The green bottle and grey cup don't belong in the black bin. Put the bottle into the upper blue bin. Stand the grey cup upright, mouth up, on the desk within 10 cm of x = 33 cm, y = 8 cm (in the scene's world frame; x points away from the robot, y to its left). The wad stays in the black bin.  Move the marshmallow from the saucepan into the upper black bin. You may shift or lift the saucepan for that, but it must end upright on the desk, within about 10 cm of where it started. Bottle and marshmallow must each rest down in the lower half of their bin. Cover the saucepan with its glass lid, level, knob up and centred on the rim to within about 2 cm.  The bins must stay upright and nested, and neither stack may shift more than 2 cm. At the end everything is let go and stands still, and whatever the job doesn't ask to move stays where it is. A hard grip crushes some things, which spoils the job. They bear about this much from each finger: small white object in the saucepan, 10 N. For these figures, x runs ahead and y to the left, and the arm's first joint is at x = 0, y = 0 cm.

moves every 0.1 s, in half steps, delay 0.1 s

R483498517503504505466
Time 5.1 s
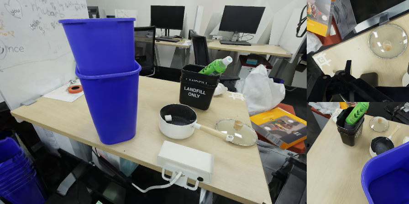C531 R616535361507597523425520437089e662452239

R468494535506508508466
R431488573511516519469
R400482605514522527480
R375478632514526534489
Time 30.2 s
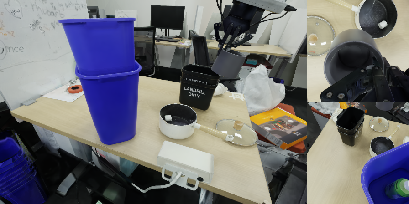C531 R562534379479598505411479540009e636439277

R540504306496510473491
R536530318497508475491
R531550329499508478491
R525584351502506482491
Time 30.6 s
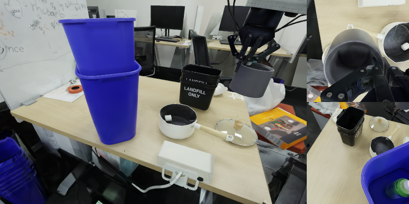C531 R566540350491600500410492543009e644441261

R517606371502504486491
R501630404505502494491
R487646429506502501491
R478648455505502504491
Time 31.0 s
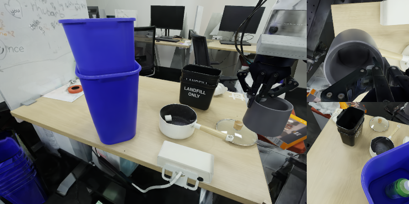C531 R570560332497600501410497543009e645442256

R473648472
R469634487
R465622495
R461604500
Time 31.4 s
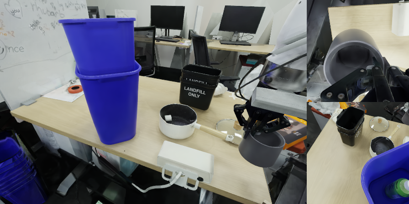C531 R571582328497600504410495543009e637440266

R462592505
R464576508
R465562510
R464538511
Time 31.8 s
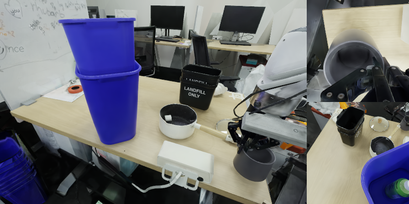C531 R571595327497600503410496544009e627440280

R462518512
R460502513
R462494515
R463490514
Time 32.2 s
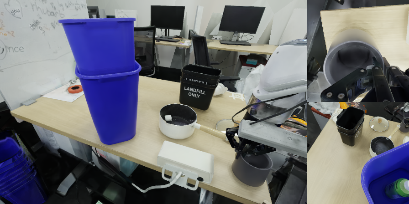C531 R571599327497600501410497544009e623441285

R465490513
R471494511
R480498507
R492502503
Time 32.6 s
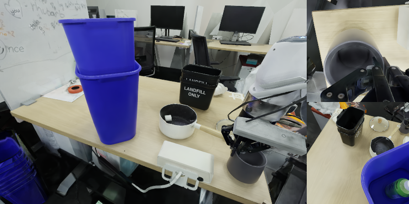C531 R566597328495600503410494544009e623441286

hold
R503502498
R505500497
R505498497
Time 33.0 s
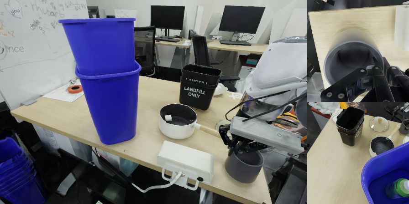C531 R566598329495600502410495544009e622441287

R503496498
R502496499
R503496500
R501496502
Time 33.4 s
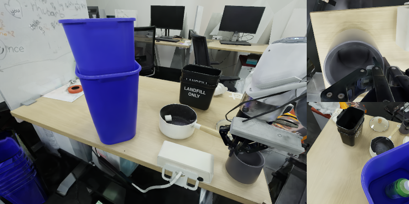C531 R566598328496600502410496544009e622441287

R501496502
R501496502
R501500502
R503506500
R503512500
R503518500
R503522500
R503528500
